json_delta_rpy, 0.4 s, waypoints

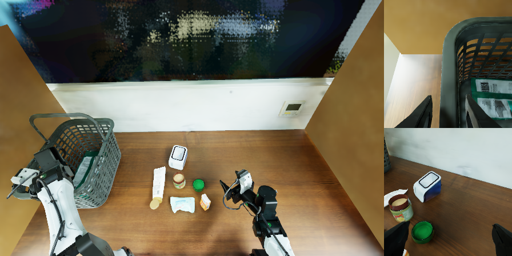R 296 -161 209, 83 51 -22, 52 -85 -1, 79. L 201 554 298, -2 78 -62, 100 3 0, 35. Camera -48 -7 894, 69 1 -73, 0 -100 -2

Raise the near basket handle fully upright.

{"right": {"position": {"x": 0.0, "y": 0.1, "z": 0.0}, "rotation": {"roll": -0.1, "pitch": 0.0, "yaw": 0.0}, "grip": 0.80}, "left": {"position": {"x": 0.1, "y": -0.5, "z": -12.5}, "rotation": {"roll": -0.4, "pitch": 0.8, "yaw": -1.0}, "grip": 0.33}}
